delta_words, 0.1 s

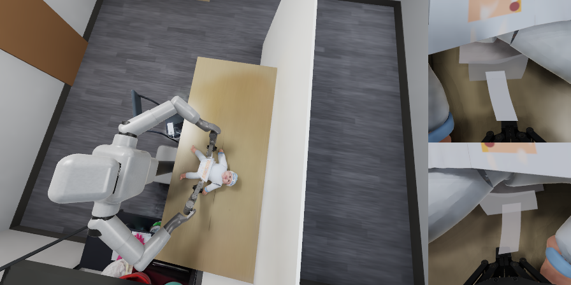R -128 1140 -197, 21 87 45, 90 0 -43, 0. L -30 1141 96, -10 87 -49, -98 1 22, 0. Camera 1166, 0 99 16, 100 0 0

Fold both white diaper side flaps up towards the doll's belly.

R right 7 up 9 away 7 tipaway 2 tipright 1 L left 1 up 10 near 11 tipnear 2 tipleft 1
